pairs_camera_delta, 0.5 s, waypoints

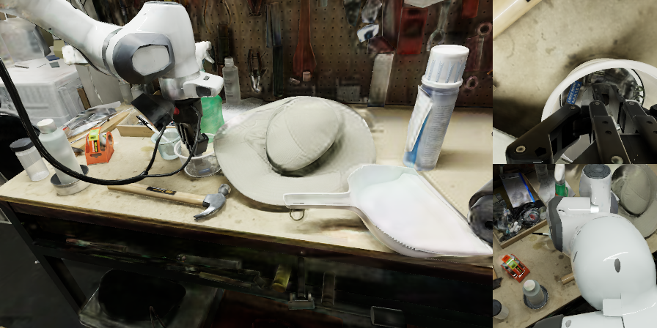R -124 -13 759, 9 83 55, -56 -42 71, 14. Camera 437, -8 -82 -56

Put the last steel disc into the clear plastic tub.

position x=+0 y=-1 z=+3 rotation rx=+0.4 ry=-0.2 rz=+0.1 grip=-14
